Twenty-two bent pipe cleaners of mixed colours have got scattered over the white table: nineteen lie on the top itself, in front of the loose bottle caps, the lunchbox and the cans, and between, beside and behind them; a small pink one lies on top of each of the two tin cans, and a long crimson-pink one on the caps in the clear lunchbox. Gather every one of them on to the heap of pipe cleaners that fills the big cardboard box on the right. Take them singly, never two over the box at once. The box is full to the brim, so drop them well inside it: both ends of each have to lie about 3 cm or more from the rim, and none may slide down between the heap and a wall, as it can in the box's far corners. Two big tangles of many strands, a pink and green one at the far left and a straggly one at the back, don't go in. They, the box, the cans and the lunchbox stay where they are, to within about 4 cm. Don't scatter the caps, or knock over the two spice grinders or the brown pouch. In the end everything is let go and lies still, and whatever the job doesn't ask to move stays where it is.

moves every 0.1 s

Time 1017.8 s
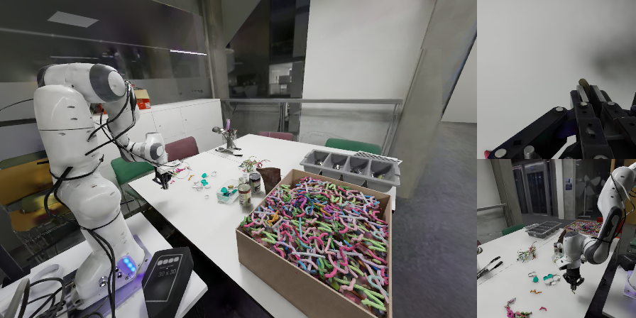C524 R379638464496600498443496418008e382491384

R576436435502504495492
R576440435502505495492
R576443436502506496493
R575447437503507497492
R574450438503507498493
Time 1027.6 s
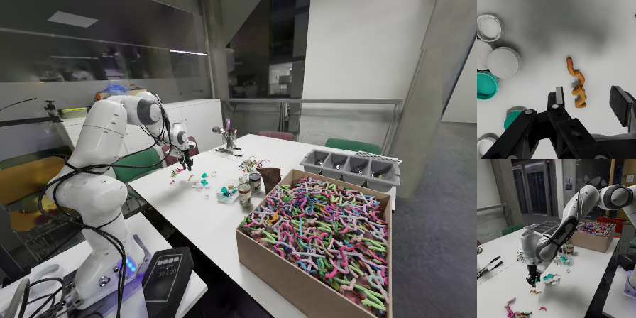C524 R395640523498600500414498551049e393516418

R505517521500502497500
R507508515500502497500
R506503511500502497500
R505501509500501497500
R504501508499501497500
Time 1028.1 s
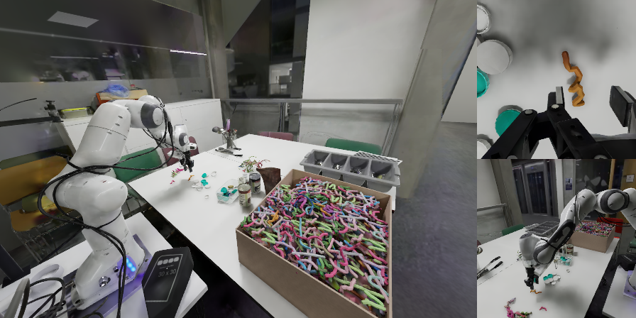C524 R395643526498600500414498552049e393520421

R504501507499501497500
R503502506
R502502505
R502502502
hold
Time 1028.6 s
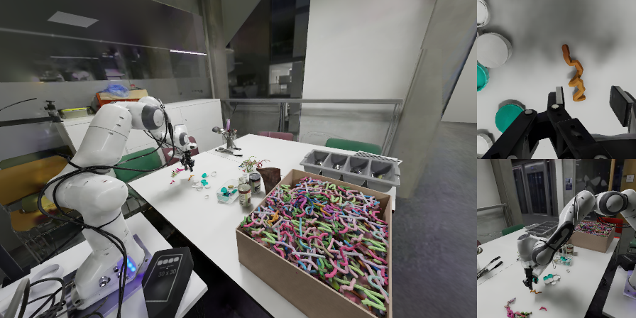C524 R396643527500600499415501552049e392522423

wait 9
R500505499
R500511498
R501523498500497500500
R502535498501495500500
R502538499501496500500
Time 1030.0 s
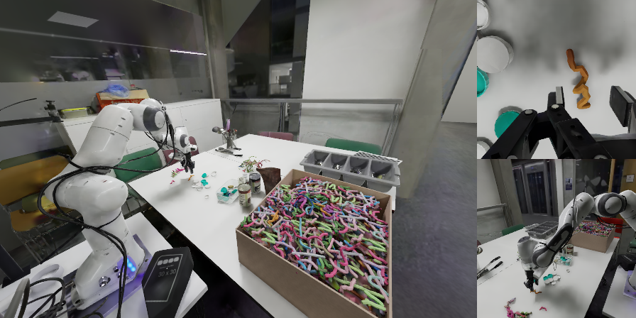C524 R396648526501600498414502551049e393524424

R502537502502496501500
R502529504503497501500
R501521506503497500500
R501514507503498500500
R501510508503498500500
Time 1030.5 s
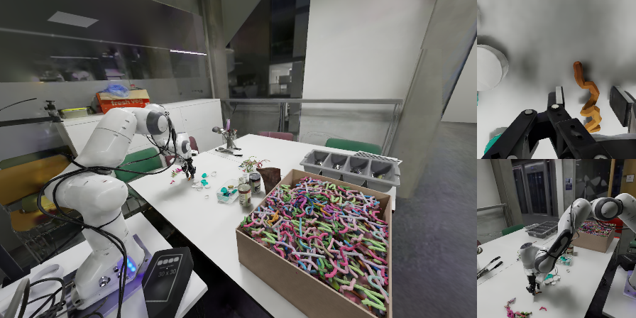C524 R396657525500600497414502550049e394528426

R501507509503498500500
R502506509503498500500
R502505509503498500500
R501505508503498500500
R501505508503498500460
R501505508503498500460
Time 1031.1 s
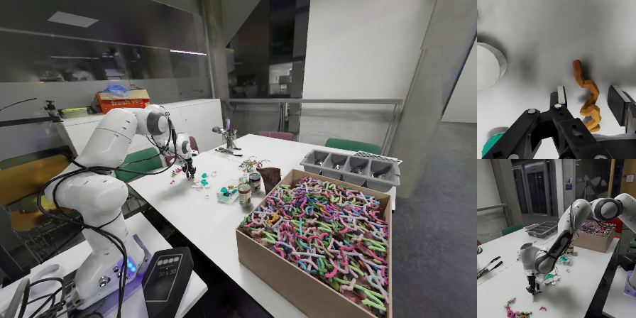C524 R397658525500600498413501550041e394528426

R501505506502498500460
R501504504502499500465
R500503502501500500475
R501503500500500500483
R500503499500500500484
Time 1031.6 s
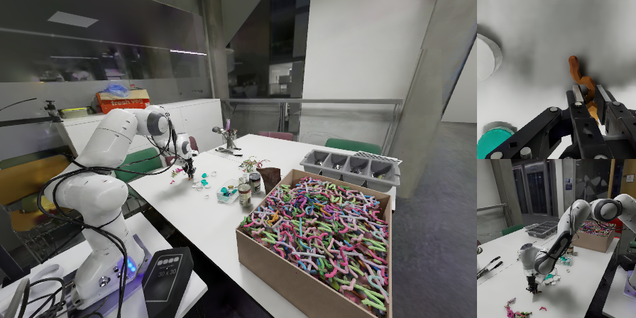C524 R397658527501600500413501549016e394528426

R500503499500500500485
R500503499500500500485
R500503499
R500503499
R500503499
R500503499
R500503499
R500503499
R500503499
R500503499
R500503499
R500503499
R500503499
R500503499
R500503499
R500503499
R500503499
R500503499
R500503499
R501496498
R503489496
R512474488
R520459479
R534443463
R544431448
R551428433498499502490
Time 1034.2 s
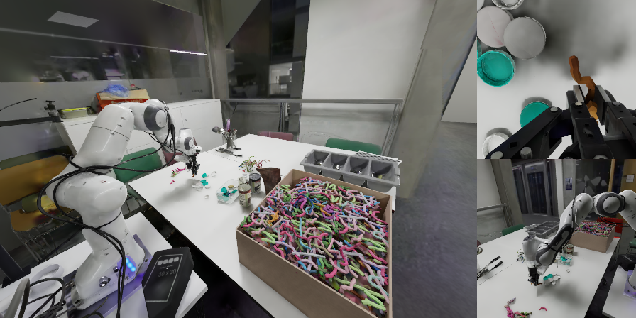C524 R409647523502600502412501548016e396521421

R553429424498499502490
R552434418497498503490
R549438416497498503490
R548442416497497502490
R547445417497497502490
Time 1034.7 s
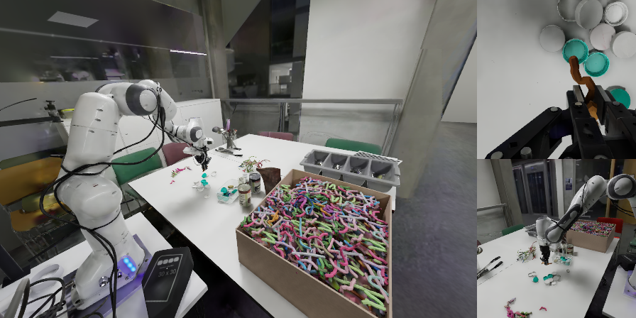C524 R435628502502600502411501546016e400504403

R547448417498496502490
R547450418498496502490
R548452419498496502490
R547454421498496502490
R547456422499496503490
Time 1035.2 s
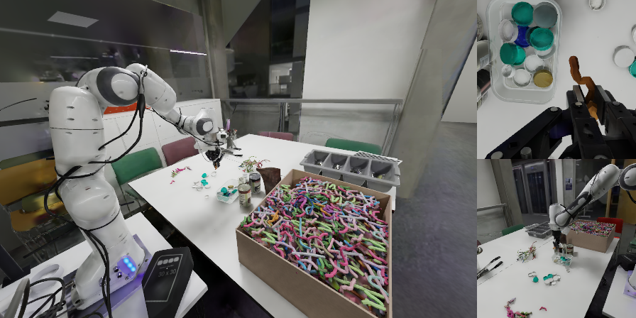C524 R460613477503600501409502541016e400495387

R547458424499496503490
R547460425499495503490
R547462426499495503490
R547464428500495503490
R548465431500496503490
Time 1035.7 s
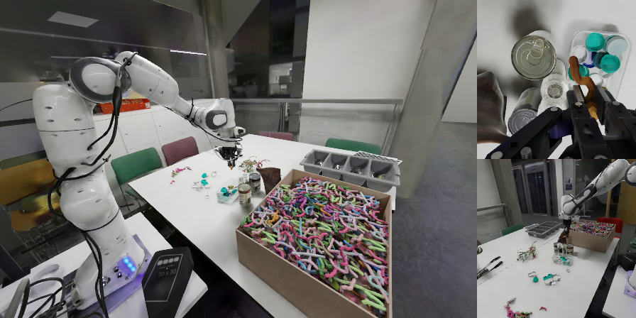C524 R485601451503600500407503536016e401491378

R550466433500496503490
R551467435500496504490
R552470437501496504490
R555474439501496504490
R558479440501496504490
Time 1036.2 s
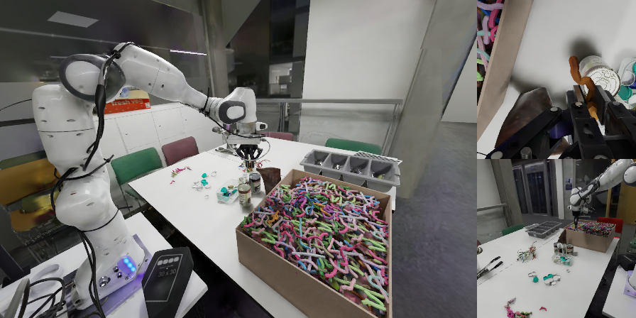C524 R510591425504600499405504531016e405492373

R560484441501496504490
R562490442501496504490
R563493442501497504490
R564501443501497504490
R565506444501497504490
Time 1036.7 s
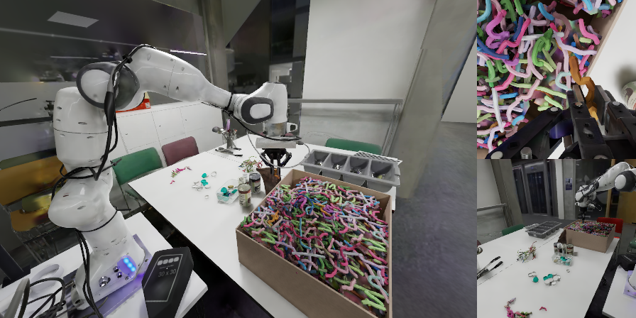C524 R535589400504600498404504527015e419498372

R560518450502498504490
R556526455502498504490
R543533468503499504490
R532536478503499504490
R520529490503500503490
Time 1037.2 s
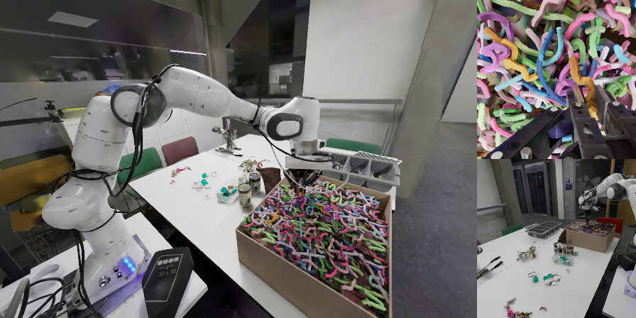C524 R553602384501600497403502525015e435510372

R512520497503500502490
R507506502503500501490
R504497504504501500490
R501496503504501501518
R500496503504501501518
